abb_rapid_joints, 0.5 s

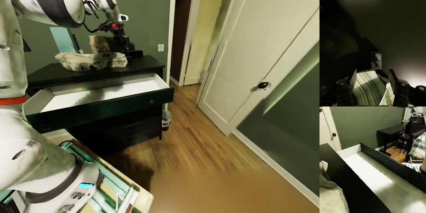R joints 1 29 31 -68 -20 102 36, 687 256 492, 18 0 -98, -10 -99 -1, 61. Camera 72 -355 610, 68 35 -64, 45 -89 -1
MoveAbsJ [0.7,29.2,30.6,-68.1,-20.4,101.9,35.6], vmax, fine, tool0;
g_MoveTo 60.8;

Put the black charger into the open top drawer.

MoveAbsJ [1.1,29.3,30.3,-67.7,-22.2,102.4,35.7], vmax, fine, tool0;
g_MoveTo 60.0;
